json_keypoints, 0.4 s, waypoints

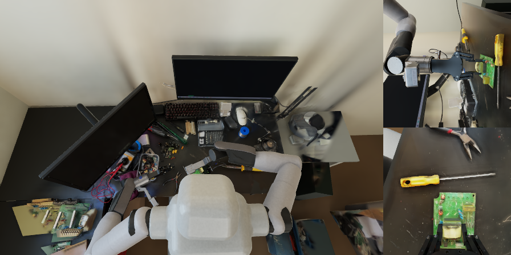R 263 -11 26, -9 25 -96, 93 36 0, 29. L 267 158 114, 42 -91 0, 0 0 -100, 25. Camera 13 50 1192, 41 0 -91, -2 -100 -1
{"right": {"points": [274.4, -40.3, 142.3, 240.4, -19.6, 26.4, 286.2, -2.0, 26.5]}, "left": {"points": [216.8, 266.9, 113.5, 267.4, 158.1, 91.2, 267.4, 158.1, 135.8]}}

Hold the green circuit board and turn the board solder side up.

{"right": {"points": [285.0, -49.4, 184.3, 263.8, -24.2, 68.5, 282.4, -16.9, 68.4]}, "left": {"points": [226.3, 231.3, 110.5, 277.0, 122.6, 88.1, 277.0, 122.5, 132.5]}}
